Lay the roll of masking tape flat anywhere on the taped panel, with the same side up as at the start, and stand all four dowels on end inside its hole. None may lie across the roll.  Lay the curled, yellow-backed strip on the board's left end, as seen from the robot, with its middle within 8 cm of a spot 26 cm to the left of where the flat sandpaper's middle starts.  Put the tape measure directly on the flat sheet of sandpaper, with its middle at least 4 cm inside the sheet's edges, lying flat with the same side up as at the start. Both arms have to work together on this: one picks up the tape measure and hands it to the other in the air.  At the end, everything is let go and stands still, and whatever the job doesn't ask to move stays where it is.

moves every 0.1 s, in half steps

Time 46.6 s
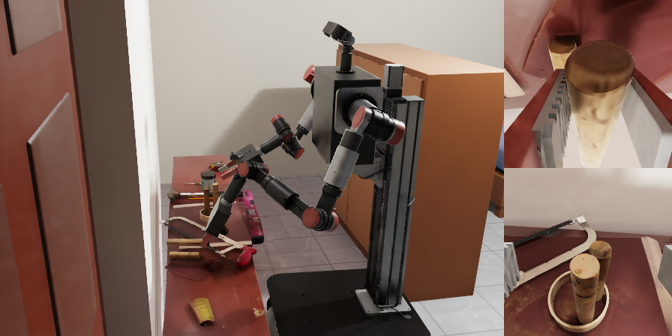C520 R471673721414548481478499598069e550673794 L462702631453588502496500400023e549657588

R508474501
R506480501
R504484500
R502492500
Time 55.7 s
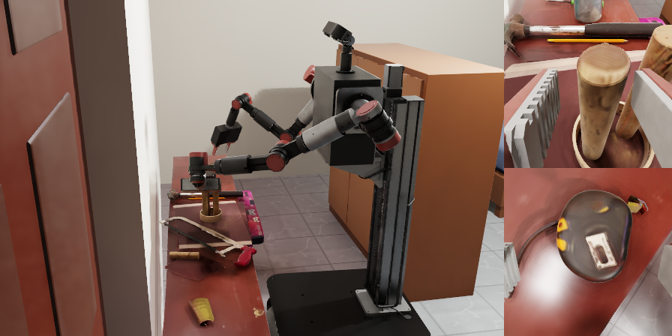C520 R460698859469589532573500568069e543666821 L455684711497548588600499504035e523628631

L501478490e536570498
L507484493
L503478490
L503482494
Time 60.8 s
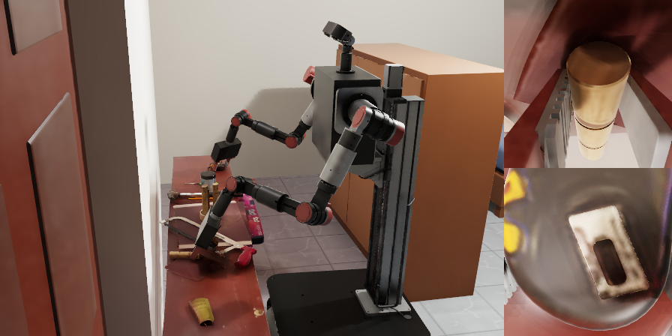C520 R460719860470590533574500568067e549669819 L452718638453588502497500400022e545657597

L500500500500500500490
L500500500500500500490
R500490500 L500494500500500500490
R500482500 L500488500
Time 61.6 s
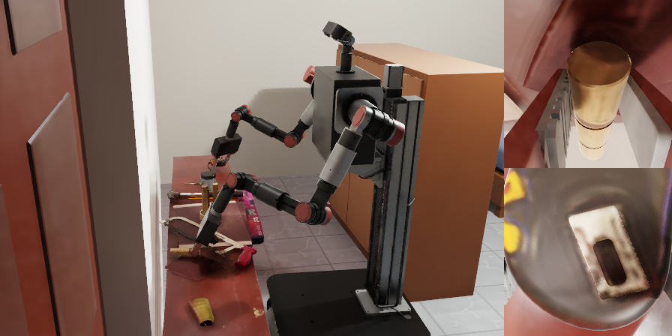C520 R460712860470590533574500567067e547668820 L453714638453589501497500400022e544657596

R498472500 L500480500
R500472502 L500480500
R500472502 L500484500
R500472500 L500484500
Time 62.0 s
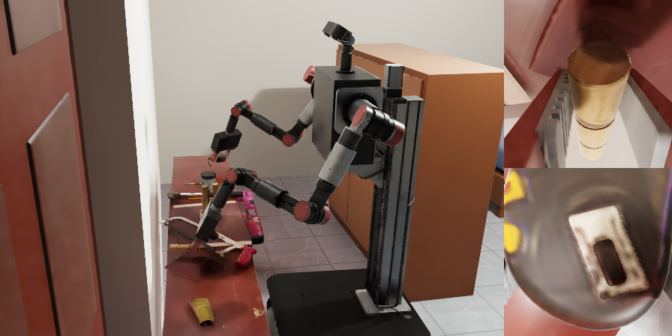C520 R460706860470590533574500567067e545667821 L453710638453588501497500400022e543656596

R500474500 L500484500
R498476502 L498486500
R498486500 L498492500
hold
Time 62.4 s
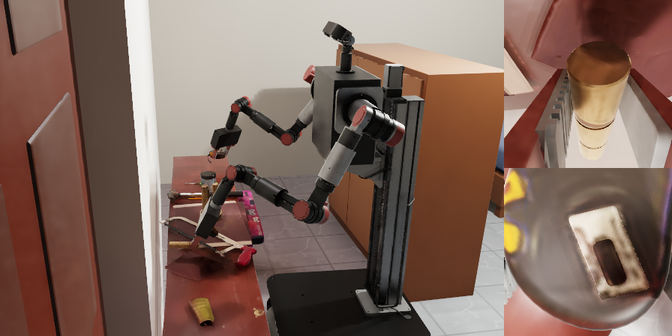C520 R460703860470590532574500567067e544666821 L453708638453588501497500400022e543655596

hold
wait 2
L501500506502498500490e502502502
L507500525510494499490e505508509
L511500547520486498490e510514517
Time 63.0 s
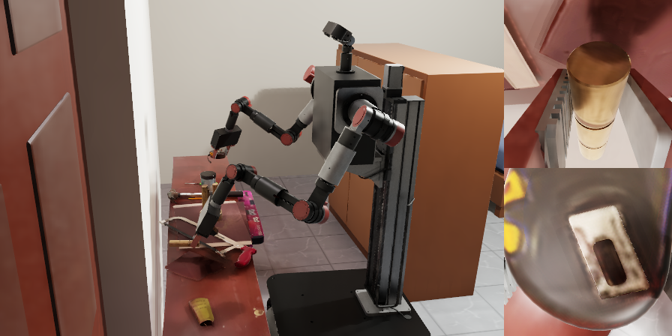C520 R460703860470590532574500567067e544666821 L453707641453588504501505400022e543656597

L517498566530480497490e515518526
L521494581539474496490e521524532
L524490591543468495490e524526541
L529484602549464491490e527526547
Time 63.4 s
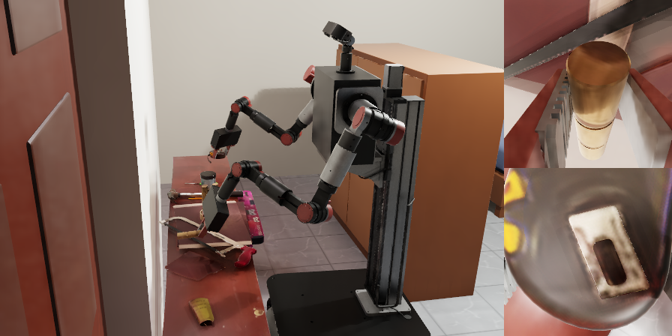C520 R460703860470590532574500567067e544666821 L457705659454586520523534409022e547661605

L529478602554462486490e529526550
L529472602556460484490e532524554
L530468594554460482490e534522554
L528464588557458478490e536520554
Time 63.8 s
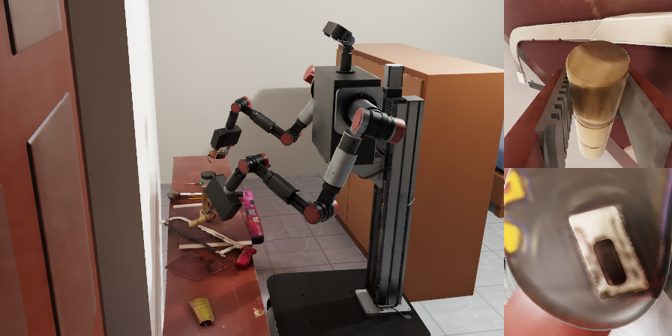C520 R460703860470590532574500567067e544666821 L463699680454579541554561442022e554666616

L524462577555460476490e534516552
L521462565549462475490e533512550
L516464554545466477490e529508544
L513466544540470480490e528506539
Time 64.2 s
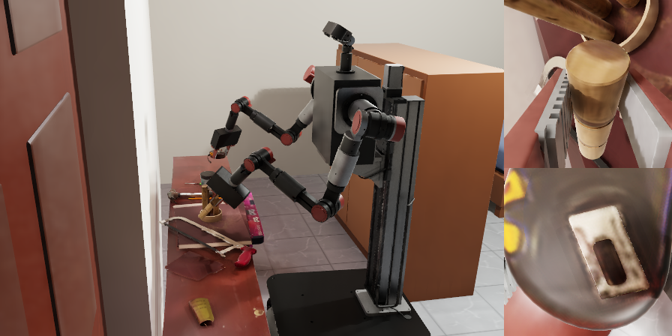C520 R460703860470590532574500567067e544666821 L467690694453569556576564485022e560668626

L511474531530476481490e523504531
L507480523524484487490e513502524
L503486512515490494490e509502513
L502496504504496496490e503500506
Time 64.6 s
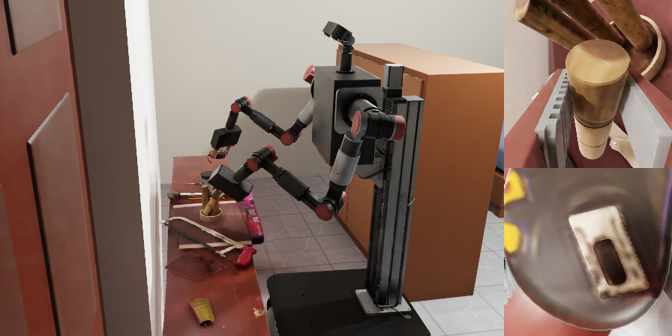C520 R460703860470590532574500567067e544666821 L468687698453564560581558502022e564669630

hold
hold
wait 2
L502500504507496495490e504500502
L500500516526482481490e511502509
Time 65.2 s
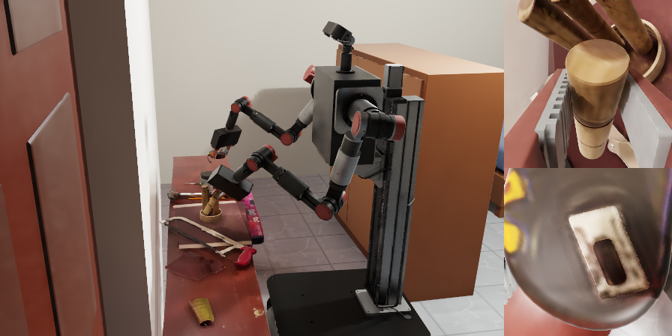C520 R460703860470590532574500567067e544666821 L468686699453563562584554509022e564669631

L499500526546468465490e520504516
L499498528557462454490e524504523
L497496524560460450490e525502525
L498496518551466457490e524502521
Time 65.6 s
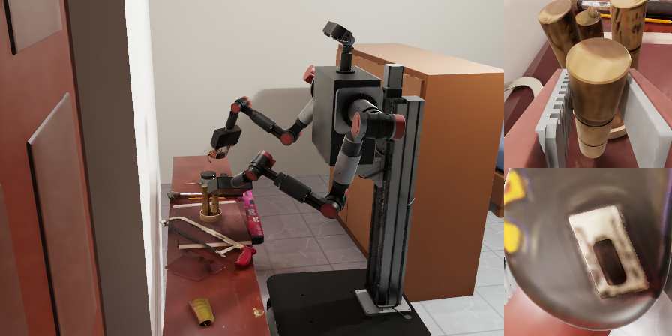C520 R460703860470590532574500567067e544666821 L467685704453551572587513548022e569669635

L499498510533478474490e515502512
L500500504513492489490e506500505
hold
hold
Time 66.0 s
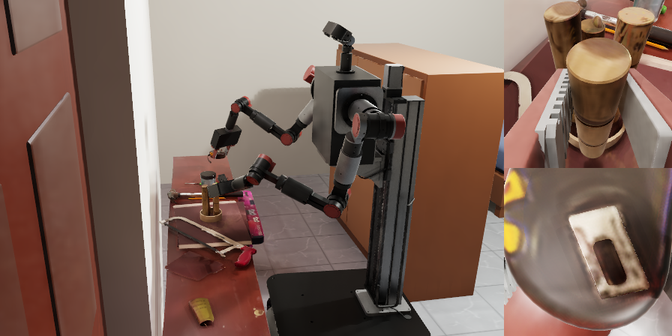C520 R460703860470590532574500567067e544666821 L467685704452547574584500555022e571670636

hold
hold
L498504504498500500507
L495506509
L492506515
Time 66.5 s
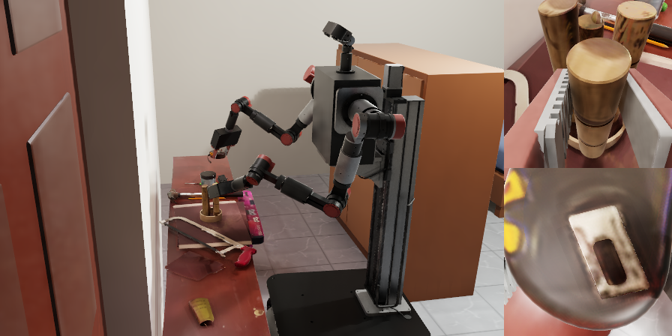C520 R460703860470590532574500567067e544666821 L467687706452548574584500555022e570669637

L490506521
L490508521
L490508521498500500500
L490510519
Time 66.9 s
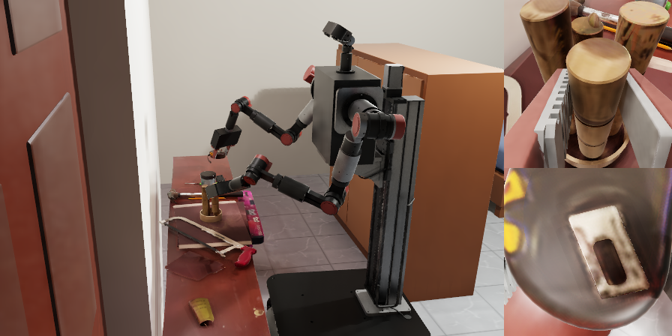C520 R460703860470590532574500567067e544666821 L465689710452548573584500555022e569668639

L492512515
L497518508
L500522500
L500524498e498504484
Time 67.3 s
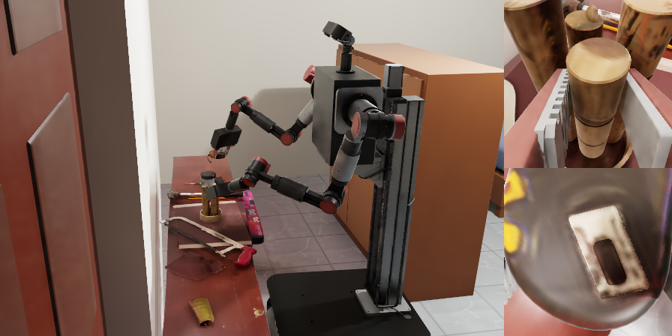C520 R460703860470590532574500567067e544666821 L464692712452548573584500555022e568668640

L502524496e498506484
L502522496
L502522496
L502520498
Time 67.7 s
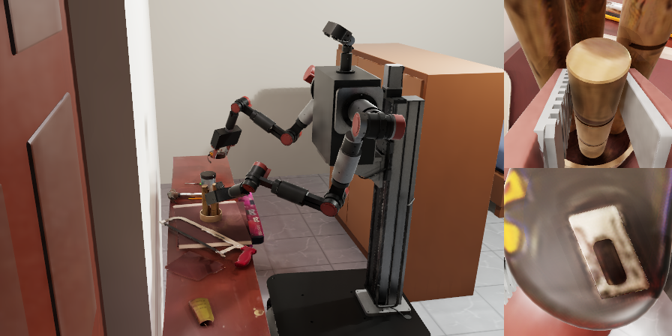C520 R460703860470590532574500567067e544666821 L464697712452548573584501555022e568669637

L500516500
L500512500
L500506500
L500504498500500500514
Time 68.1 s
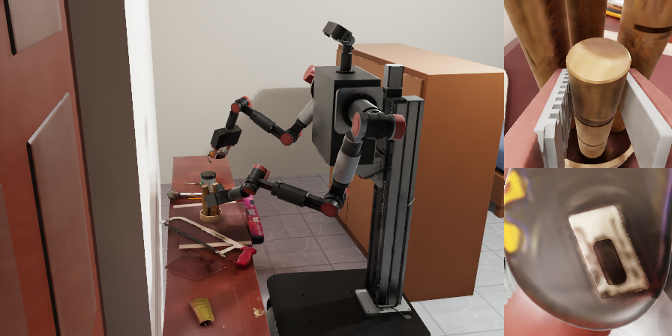C520 R460703860470590532574500567067e544666821 L464698712452548573584501555025e568669637

L500502498500500500512
L500500500500500500506
hold
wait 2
L502496496
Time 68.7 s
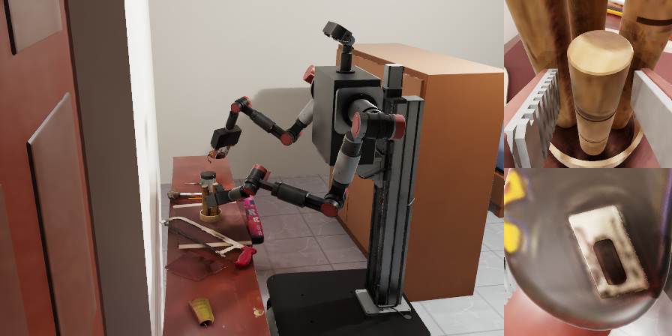C520 R460703860470590532574500567067e544666821 L464699711452548573584501555035e569669637

L505492494
L507486491
L508482487
L507478489
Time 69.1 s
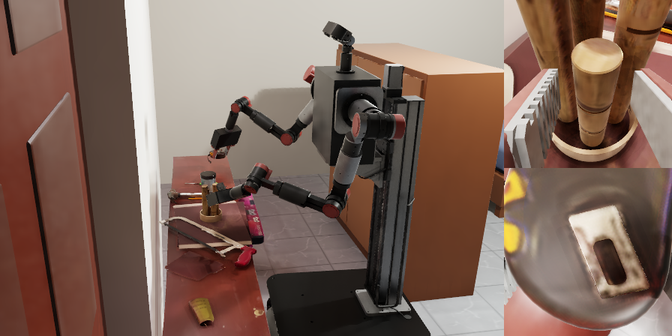C520 R460703860470590532574500567067e544666821 L466696709452548573584500555035e570670636

L505476492
L505476494500500500536
L505476492500500500536
L505482494500500500526
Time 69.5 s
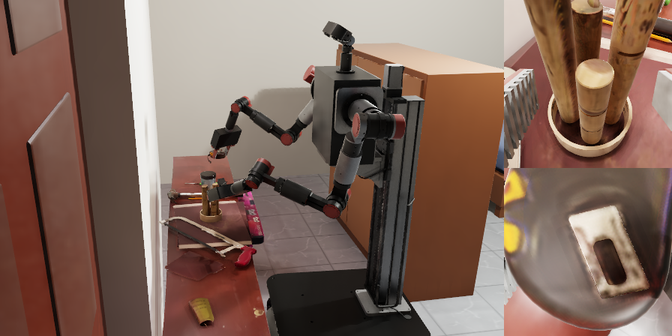C520 R460703860470590532574500567067e544666821 L467691707452548573584500555062e570670636

L502486496498500500514
L500494498
hold
hold
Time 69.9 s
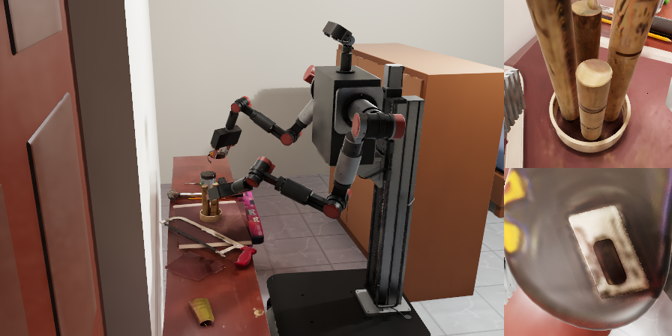C520 R460703860470590532574500567067e544666821 L467690707452549573584501555070e570670635

hold
L504492500500504500500e493500491
L514476502498512498500e477498475
L528456501494524497500e457494457
L545444495488534499500e438486441
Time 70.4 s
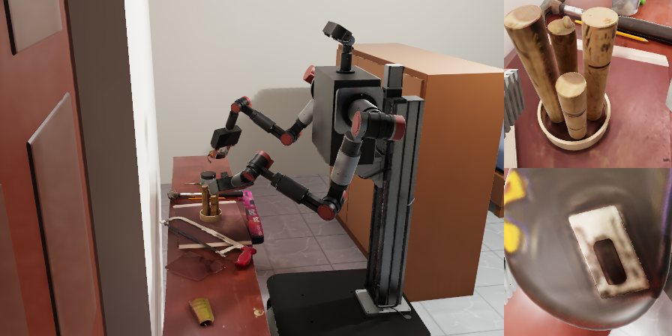C520 R460703860470590532574500567067e544666821 L472683707463552577590500543070e563668629

L565442481482540498500e428478425
L583448463474544495500e421466417
L593462440464546494500e419454412
L592472420460544498500e423446415
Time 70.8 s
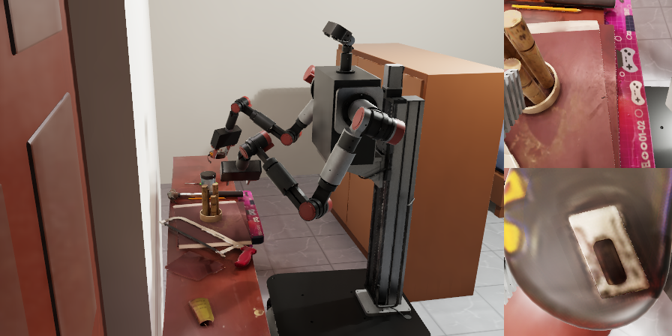C520 R460703860470590532574500567067e544666821 L491674698491569572599502511070e548661613

L585484403456538497500e434442420
L569490401460530498500e447444436
L552492415468522498500e463456450
L528496445480512498500e479472471
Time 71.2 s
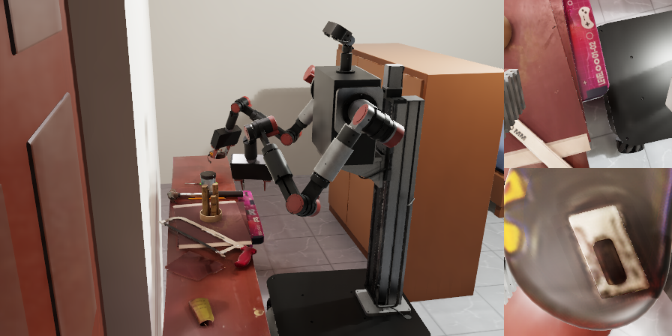C520 R460703860470590532574500567067e544666821 L505671679505585552599500490070e538651600

L508498481492506499500e491488491
hold
hold
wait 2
R497498492500496502490e502502498
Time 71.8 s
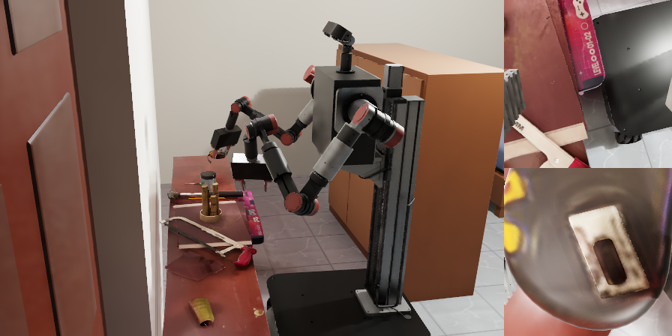C520 R460702860470590533574500568067e544666821 L505671678506587550599499488070e537650599

R484492462498484502490e500502498
R472482424494466501490e496500498
R464472387492450503490e496500496
R466462355491436507490e497502494
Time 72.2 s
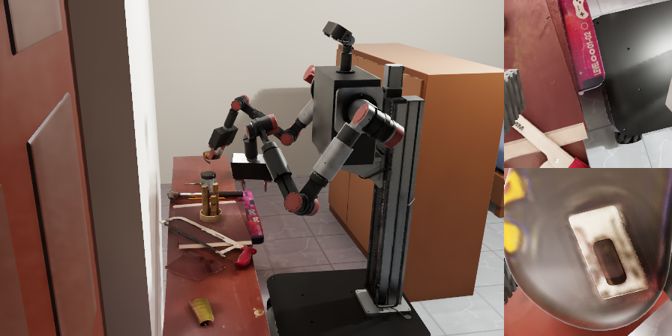C520 R454697842460590518550505586067e543666821 L505671678506587550599499488070e537650599

R475454330491424509490e497502492
R491448310493414509490e493500491
R515442298497406512490e491500491
R541444299496404514490e493500491
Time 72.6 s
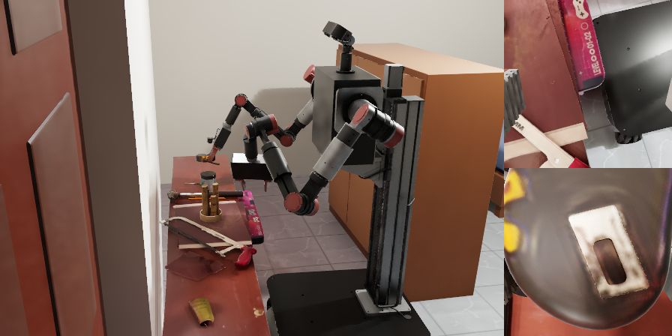C520 R454686800453587484484510598067e542667819 L505671678506587550599499488070e537650599

R564446308498404514490e493500491
R582448326500406516490e491498491
R593456349500410516490e493500493
R596464378500422514490e493500493
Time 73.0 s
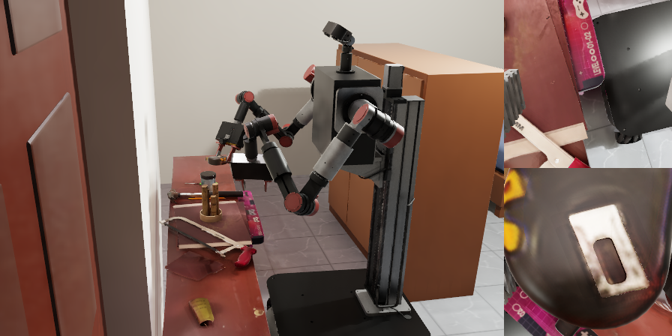C520 R472676765465582454424504565067e541667817 L505671678506587550599499488070e537650599

R589472409501436512490e496500496
R569480439501452510490e498500498
R542490466499472506490e500500498
R513496489500492502490e502500500
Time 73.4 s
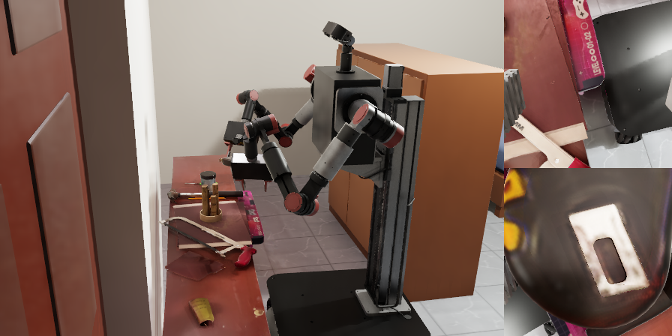C520 R484672753476580445408499539067e540666817 L505671678506587550599499488070e537650599

hold
hold
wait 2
R501502488500496500490e497500494
R501508456498486498490e487500474
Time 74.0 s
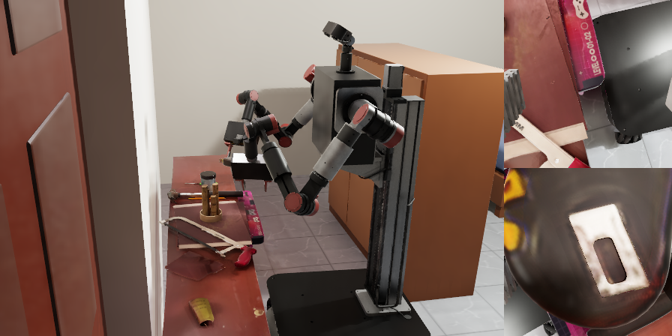C520 R484673750477580445407499537066e539666814 L505671678506587550599499488070e537650599

R501514416496472496490e472496449
R507518380499460494490e460490425
R520518357500452496490e454482408
R534520343504446498490e455474398
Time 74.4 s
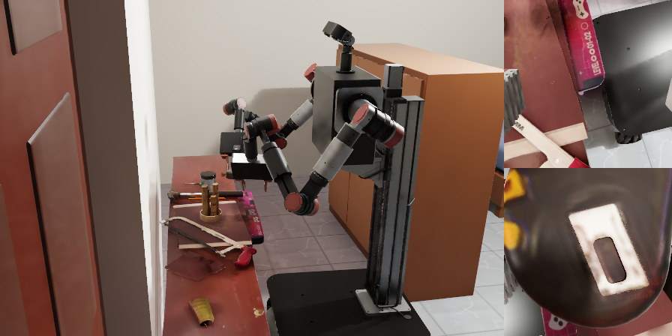C520 R487677724499581441400502506066e531663799 L505671678506587550599499488070e537650599

R545524348508444501490e459464397
R554526359512444503490e465458397
R555528385513448508490e474458409
R550526411513456508490e482460424
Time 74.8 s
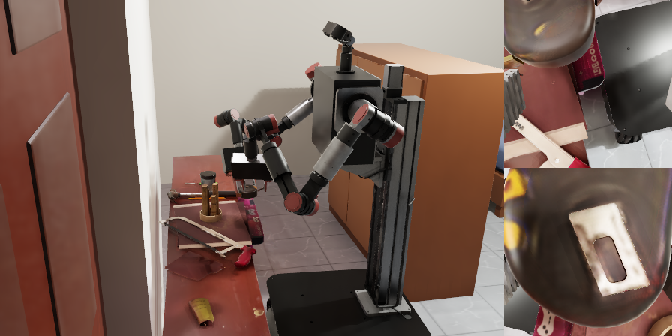C520 R498684697518586452406501466066e524655779 L505671678506587550599499488070e537650599

R539520438513468508490e489466440
R522514468509482505490e494480465
R508504487502492502490e498492486
hold
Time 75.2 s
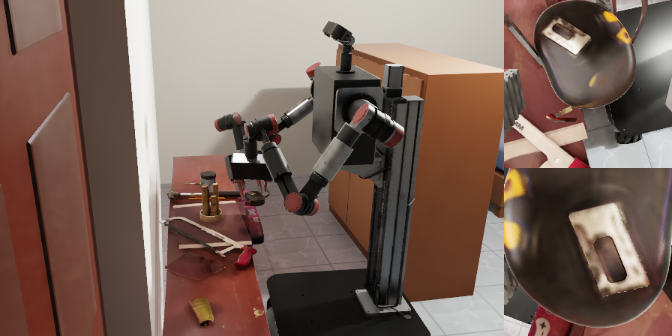C520 R503686690521589459411500454066e523651772 L505671678506587550599499488070e537650599

hold
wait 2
L500506498
L498510498
L498518496
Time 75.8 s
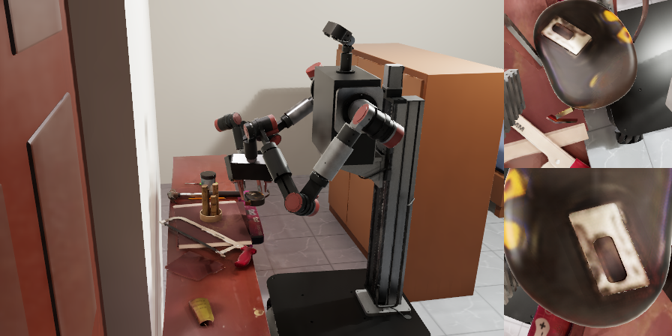C520 R503686690521589459411500454066e523651772 L505672678506587550599500488070e537650598

L499522494
L500514496
L500514498
L498518498502502500500
